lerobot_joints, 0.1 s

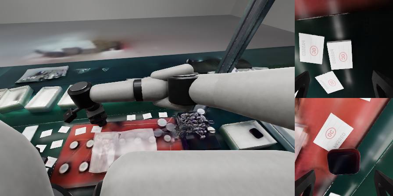R joints -55 -31 -81 -69 -26 59 -83, 361 287 78, 0 -1 -100, 84 54 0, 68. L joints -83 109 -113 -99 -16 -18 -41, 155 487 52, -1 1 -100, -100 3 1, 73. Torso joints 538. Base. Camera 63 59 519, 70 1 -72, 0 -100 -1
{"right_j1.pos": -54.9, "right_j2.pos": -31.1, "right_j3.pos": -81.4, "right_j4.pos": -68.6, "right_j5.pos": -26.4, "right_j6.pos": 58.6, "right_j7.pos": -82.6, "right_grip.pos": 76, "left_j1.pos": -83.1, "left_j2.pos": 108.7, "left_j3.pos": -113.4, "left_j4.pos": -98.6, "left_j5.pos": -15.7, "left_j6.pos": -17.7, "left_j7.pos": -41.1, "left_grip.pos": 81, "t1.pos": 537.9, "forward.pos": 0.0, "left.pos": 0.0, "turn_left.pos": 0.0}

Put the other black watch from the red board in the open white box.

{"right_j1.pos": -54.7, "right_j2.pos": -31.1, "right_j3.pos": -81.4, "right_j4.pos": -68.5, "right_j5.pos": -26.5, "right_j6.pos": 58.6, "right_j7.pos": -82.6, "right_grip.pos": 71, "left_j1.pos": -83.1, "left_j2.pos": 108.7, "left_j3.pos": -113.4, "left_j4.pos": -98.6, "left_j5.pos": -15.7, "left_j6.pos": -17.7, "left_j7.pos": -41.1, "left_grip.pos": 82, "t1.pos": 537.9, "forward.pos": 0.0, "left.pos": 0.0, "turn_left.pos": 0.0}
